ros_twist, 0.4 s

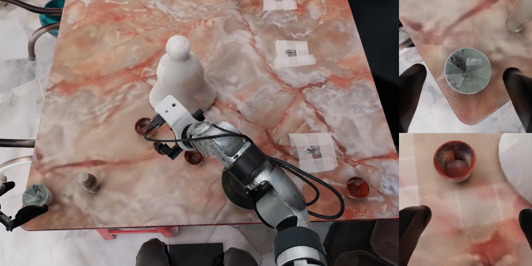R 377 46 398, 44 46 -77, 71 -70 -1, 75. L 236 354 397, 53 -37 -76, -56 -83 1, 76. Camera 76 -11 1059, 41 -1 -91, -3 -100 0

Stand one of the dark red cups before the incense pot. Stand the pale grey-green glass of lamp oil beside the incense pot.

right_twist: {linear: {x: 0.008, y: 0.031, z: 0.005}, angular: {x: 0.11, y: -0.09, z: -0.06}}
right_gripper: {position: 0.075}
left_twist: {linear: {x: 0.000, y: -0.002, z: -0.016}, angular: {x: 0.00, y: 0.00, z: 0.00}}
left_gripper: {position: 0.076}
